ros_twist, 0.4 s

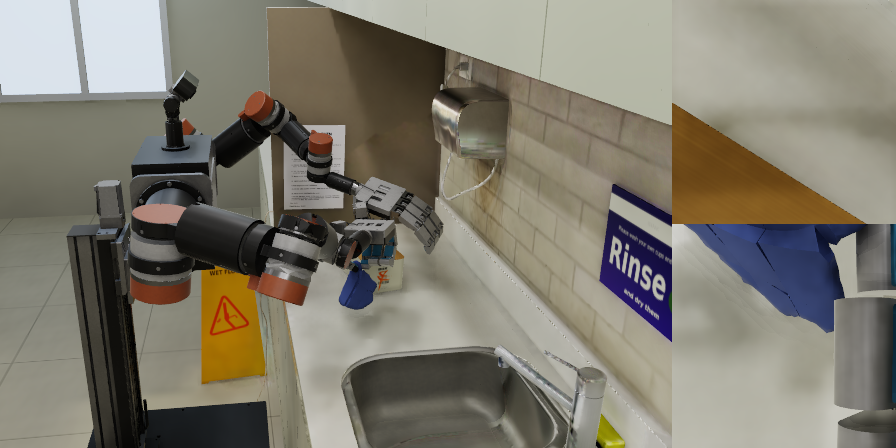R 455 -177 126, -1 -2 -100, -85 -53 2, 0, tips -99 -77 127, -86 -91 120, -50 -87 90, -26 -103 88. L 578 34 117, 18 35 -92, 97 -21 11, 144, tips -104 36 147, -158 206 126, -126 220 127, -95 235 127. Camera 173 -1768 840, 13 93 -34, 99 -14 0

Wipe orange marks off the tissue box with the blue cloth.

right_twist: {linear: {x: 0.000, y: 0.000, z: 0.000}, angular: {x: 0.00, y: 0.00, z: 0.00}}
right_gripper: {position: 0.000}
right_thumb: {thumb_x: 0.000, thumb_y: 0.000, thumb_z: 0.000}
right_index: {index_x: 0.000, index_y: 0.000, index_z: 0.000}
right_middle: {middle_x: 0.000, middle_y: 0.000, middle_z: 0.000}
right_ring: {ring_x: 0.000, ring_y: 0.000, ring_z: 0.000}
left_twist: {linear: {x: 0.000, y: 0.000, z: 0.000}, angular: {x: 0.00, y: 0.00, z: 0.00}}
left_gripper: {position: 0.144}
left_thumb: {thumb_x: 0.000, thumb_y: 0.000, thumb_z: 0.000}
left_index: {index_x: 0.000, index_y: 0.000, index_z: 0.000}
left_middle: {middle_x: 0.000, middle_y: 0.000, middle_z: 0.000}
left_ring: {ring_x: 0.000, ring_y: 0.000, ring_z: 0.000}
